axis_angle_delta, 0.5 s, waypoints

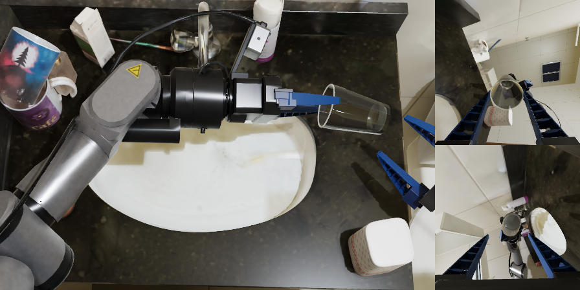R 407 -257 157, 71 71 -6, -28 19 -94, 88. L 462 -153 152, 5 -99 -12, -20 -13 97, 66. Camera 129 -3 984, 31 1 -95, 2 -100 0

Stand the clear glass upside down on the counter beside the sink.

right position: 0.8 0.6 -1.1; rotation: -0.47 -0.70 -0.54 1.4; gripper: 8.8
left position: 0.0 0.0 0.0; gripper: 4.6
